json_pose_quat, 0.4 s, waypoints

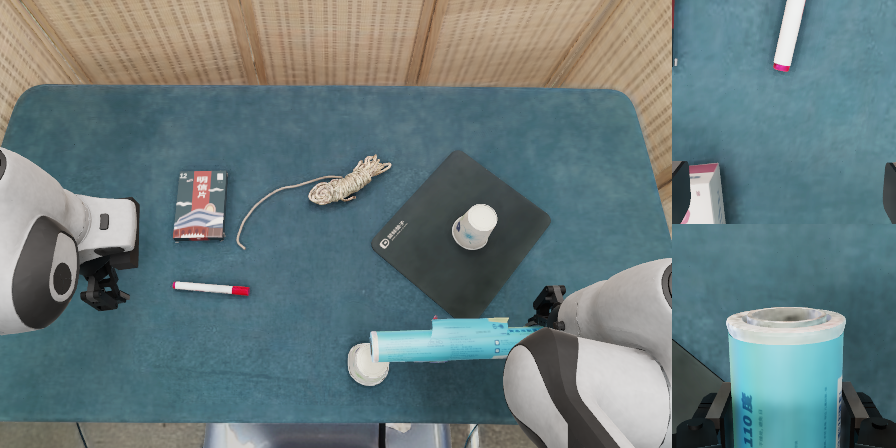R 320 -324 152, 0 1 -100, -100 -5 0, 41. L 416 321 153, 0 0 -100, -99 -16 1, 85. Camera 233 -21 857, 36 1 -93, 3 -100 0
{"right": {"position": [0.320, -0.324, 0.152], "rotation": [0.002, -0.725, 0.689, 0.002], "gripper": 0.041}, "left": {"position": [0.416, 0.321, 0.153], "rotation": [0.003, 0.761, -0.649, -0.001], "gripper": 0.085}}

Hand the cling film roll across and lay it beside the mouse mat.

{"right": {"position": [0.287, -0.416, 0.130], "rotation": [0.000, -0.726, 0.688, 0.002], "gripper": 0.002}, "left": {"position": [0.437, 0.419, 0.131], "rotation": [0.003, 0.769, -0.639, -0.001]}}
